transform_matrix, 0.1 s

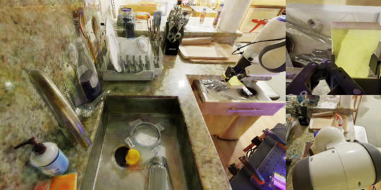R 470 -167 206, 19 -14 -97, 57 82 0, 60. Camera 265 615 662, 58 -44 -68, -59 -81 2
matrix: -0.799 0.570 0.193 0.470 0.553 0.822 -0.139 -0.167 -0.238 -0.005 -0.971 0.206; gripper: 0.060

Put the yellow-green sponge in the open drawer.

matrix: -0.798 0.570 0.196 0.474 0.553 0.822 -0.140 -0.170 -0.241 -0.003 -0.971 0.174; gripper: 0.020
